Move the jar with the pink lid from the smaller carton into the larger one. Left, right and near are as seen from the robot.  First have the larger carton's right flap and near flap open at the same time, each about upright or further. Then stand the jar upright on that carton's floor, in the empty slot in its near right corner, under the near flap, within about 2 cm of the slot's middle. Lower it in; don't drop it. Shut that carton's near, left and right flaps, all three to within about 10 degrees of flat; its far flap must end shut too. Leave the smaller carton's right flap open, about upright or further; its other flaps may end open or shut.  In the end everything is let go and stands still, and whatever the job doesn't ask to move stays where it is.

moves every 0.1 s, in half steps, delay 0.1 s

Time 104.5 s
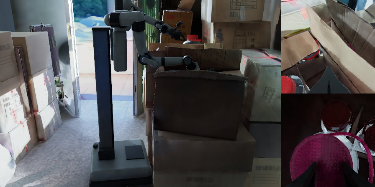C520 R617641658561578512503513401040e507586661 L587568737573541446440500420000e478515796

R506486483524504501517
R506486487522502501512
R504488486522502503517
R504488486524502503511
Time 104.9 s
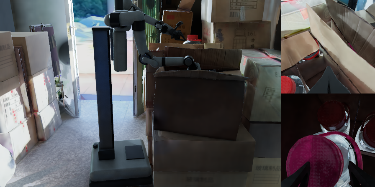C520 R617640654560577520498527404060e508585660 L587568737573541446440500420000e478515796

R506486487522502501516
R507486491518502500511
R506488497516500500507
R506486497514500498512
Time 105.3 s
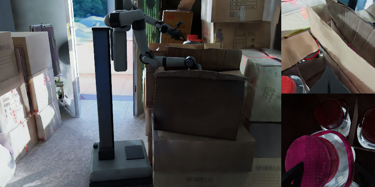C520 R616640650559576528494538408077e510584657 L587568737573541446440500420000e478515796

R507486493514502498511
R505488491516502500507
R506486497512500500500
R510484503506498497500
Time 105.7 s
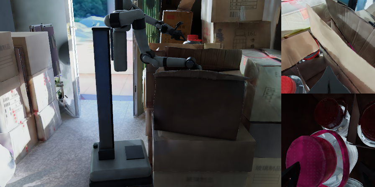C520 R615641647558575532491545411087e511583656 L587568737573541446440500420000e478515796

R511486510505498497500
R509486509
R509486509
R509486509
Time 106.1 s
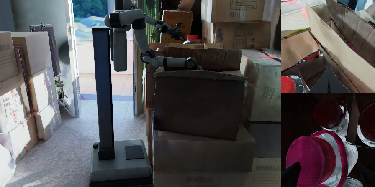C520 R616640647558574533491546411087e512583655 L587568737573541446440500420000e478515796

R507488507
R506492503
R504496503
hold
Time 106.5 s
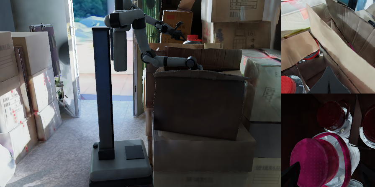C520 R617639648559573534492547412087e512582655 L587568737573541446440500420000e478515796

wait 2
R499510504
R501520506
R501526508
R503526506
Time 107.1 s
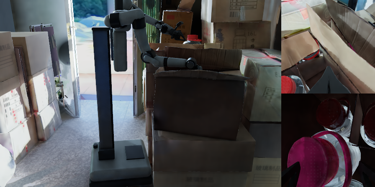C520 R616642648558574534492547412087e512582655 L587568737573541446440500420000e478515796

R507516509
R509508511
R510498514
R510496514
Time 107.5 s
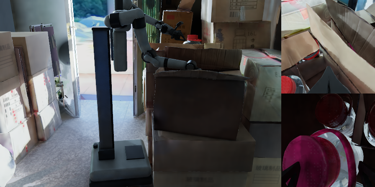C520 R617645651558573536493548413087e513581656 L587568737573541446440500420000e478515796

R509498511
R509498511
R505494511496500501500
R503488508494498501500
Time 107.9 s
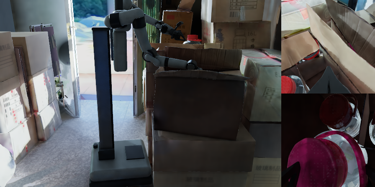C520 R618645654559573536493549413087e514580657 L587568737573541446440500420000e478515796

R501484506490498501496
R499480508488496498500
R499478510488496498489
R494480511488498498492
